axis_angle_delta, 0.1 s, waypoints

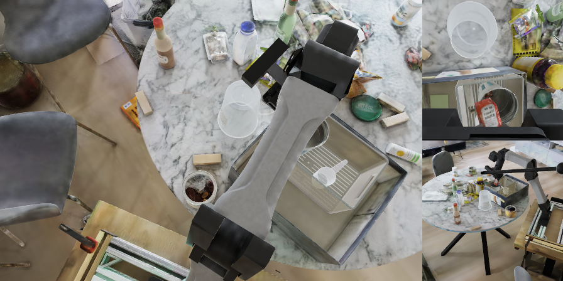R 447 -88 203, 30 5 -95, 89 -38 26, 27. Camera 143 -5 749, 32 14 -94, 39 -92 0

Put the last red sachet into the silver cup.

position: 1.2 -2.3 0.9; rotation: -0.80 -0.54 0.27 4.6; gripper: 2.3
